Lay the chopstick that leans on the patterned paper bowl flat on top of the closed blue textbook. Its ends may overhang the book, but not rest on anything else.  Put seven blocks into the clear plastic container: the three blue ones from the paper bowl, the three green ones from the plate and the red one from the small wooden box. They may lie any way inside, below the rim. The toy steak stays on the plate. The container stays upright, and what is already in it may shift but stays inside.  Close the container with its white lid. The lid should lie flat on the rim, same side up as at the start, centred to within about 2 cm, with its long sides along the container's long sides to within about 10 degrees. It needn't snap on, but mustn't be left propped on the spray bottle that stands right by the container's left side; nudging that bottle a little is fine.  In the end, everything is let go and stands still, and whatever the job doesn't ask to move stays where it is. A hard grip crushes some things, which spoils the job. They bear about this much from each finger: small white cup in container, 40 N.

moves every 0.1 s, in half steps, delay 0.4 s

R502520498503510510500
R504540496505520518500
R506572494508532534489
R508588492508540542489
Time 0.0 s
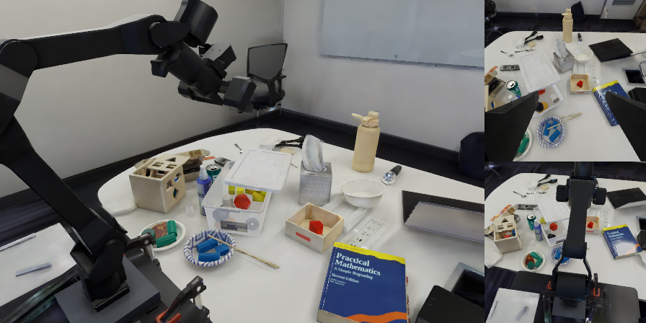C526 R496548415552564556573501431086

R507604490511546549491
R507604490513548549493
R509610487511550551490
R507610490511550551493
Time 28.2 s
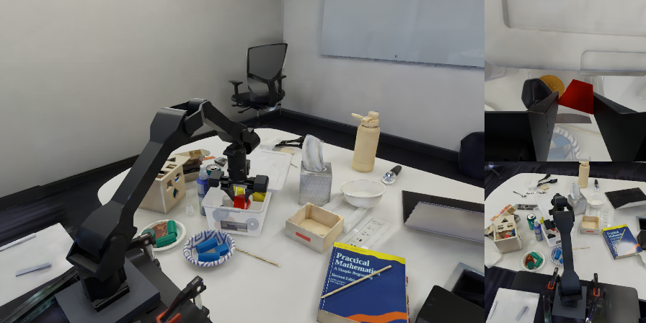C526 R495641460502599513597501476034

R502498502500500500510
hold
hold
hold
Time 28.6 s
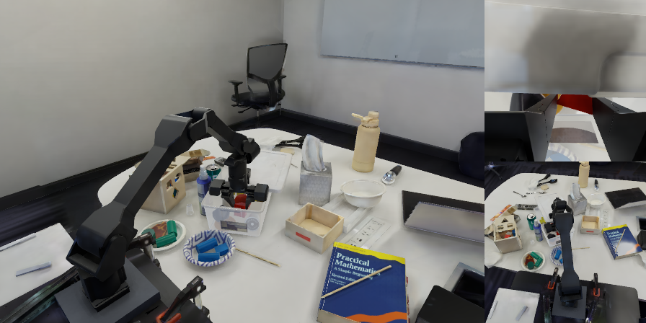C526 R495648461502599513597501476044

hold
R500474494
R497450488
R491412490
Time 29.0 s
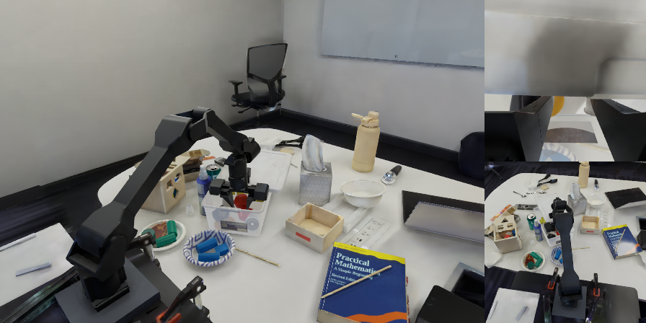C526 R495648462502599513597501476046

R487394489
R445422477500506498500
R402460465498514496500
R378490459498516496500
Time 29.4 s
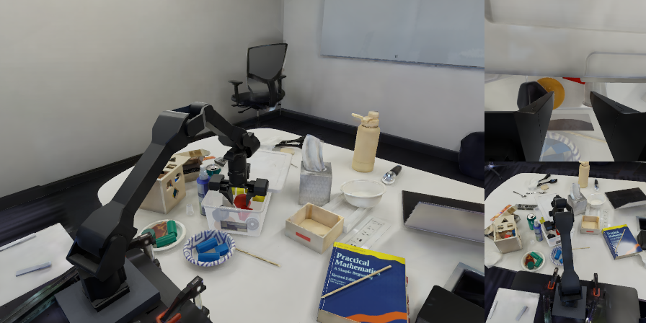C526 R495641461502599513597501476046

R378492459498516494500
R381496456500516494505
R379500455498516494505
R380504458500516494500
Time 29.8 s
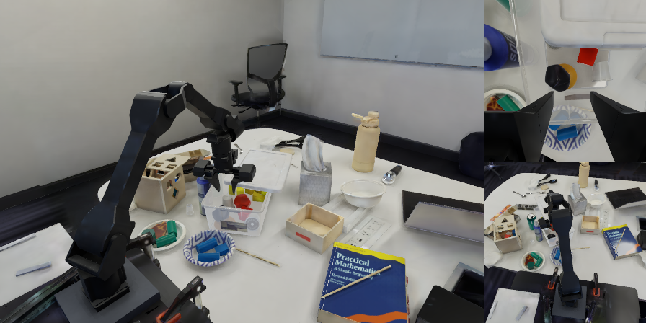C526 R482628455505599511596499471046

R382506458500518494500
R378510459498516496500
R377514457498516496500
R388516460500518494500
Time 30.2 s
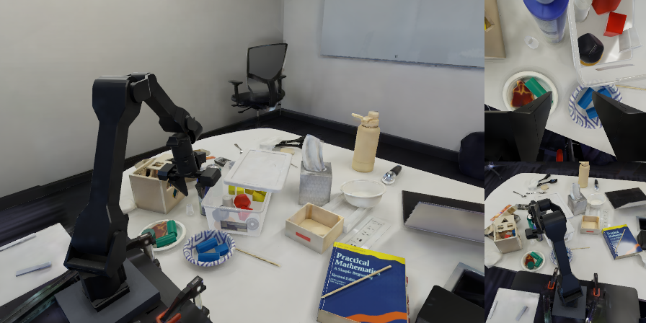C526 R458626447511599509592493461051

R396522462498518494500
R433530478500510496500
R467538488
R492526496
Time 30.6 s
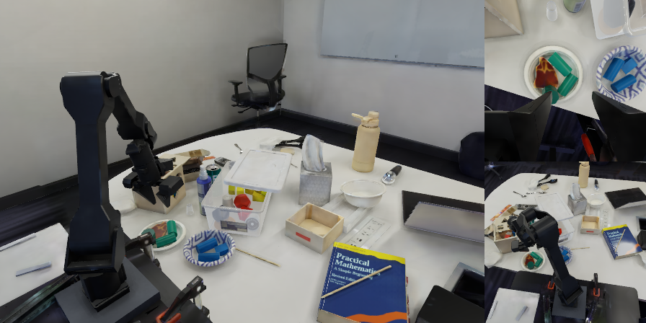C526 R434628438517598506586488451051

R496508498
hold
hold
R502514502494488502500
